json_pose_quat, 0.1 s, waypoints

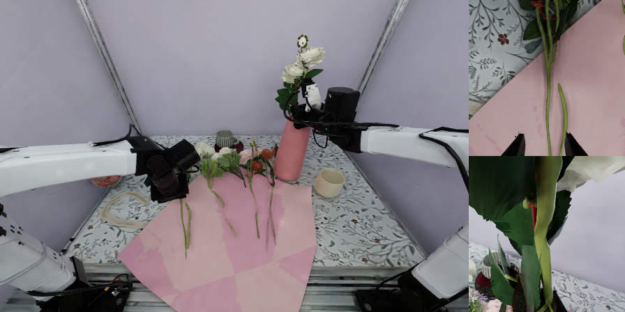R 496 -194 307, 93 35 -13, 36 -93 6, 9. L 258 216 112, 31 12 -94, 30 -96 -2, 34. Camera -91 8 579, 77 2 -64, 2 -100 -1
{"right": {"position": [0.496, -0.194, 0.307], "rotation": [0.100, -0.734, -0.159, -0.653], "gripper": 0.009}, "left": {"position": [0.258, 0.216, 0.112], "rotation": [0.035, -0.975, -0.145, -0.166], "gripper": 0.034}}

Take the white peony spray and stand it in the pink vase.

{"right": {"position": [0.495, -0.194, 0.308], "rotation": [0.099, -0.732, -0.158, -0.655], "gripper": 0.045}, "left": {"position": [0.265, 0.217, 0.082], "rotation": [0.032, -0.976, -0.141, -0.165], "gripper": 0.021}}
